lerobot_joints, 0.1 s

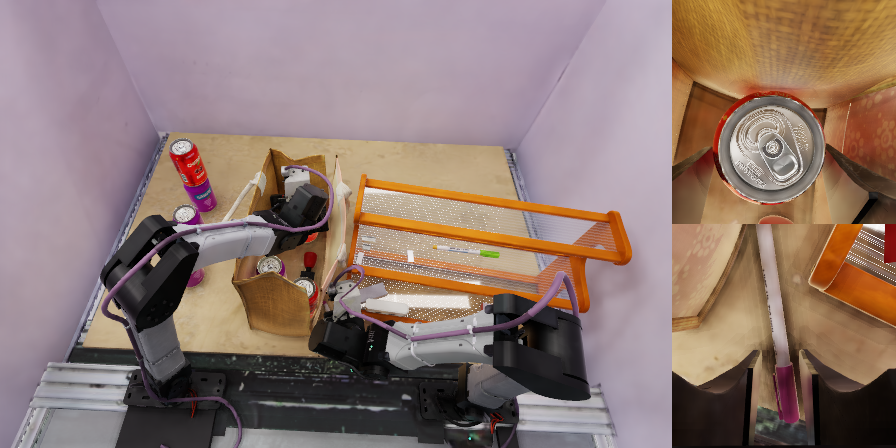R joints 78 87 36 -12 33 53, 127 -34 20, 61 25 -75, 31 -95 -6, 26. L joints -40 105 65 -4 -33 -35, 400 70 90, 81 3 -59, 12 -99 10, 73. Camera -127 -15 860, 55 0 -83, 4 -100 2
{"right_j1.pos": 77.9, "right_j2.pos": 87.4, "right_j3.pos": 36.2, "right_j4.pos": -12.1, "right_j5.pos": 33.3, "right_j6.pos": 53.0, "right_grip.pos": 29, "left_j1.pos": -39.9, "left_j2.pos": 104.5, "left_j3.pos": 64.8, "left_j4.pos": -4.1, "left_j5.pos": -33.3, "left_j6.pos": -35.1, "left_grip.pos": 82}

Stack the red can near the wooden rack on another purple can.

{"right_j1.pos": 78.1, "right_j2.pos": 86.9, "right_j3.pos": 36.1, "right_j4.pos": -12.3, "right_j5.pos": 33.7, "right_j6.pos": 53.4, "right_grip.pos": 29, "left_j1.pos": -39.7, "left_j2.pos": 105.0, "left_j3.pos": 64.8, "left_j4.pos": -4.8, "left_j5.pos": -33.7, "left_j6.pos": -35.3, "left_grip.pos": 83}
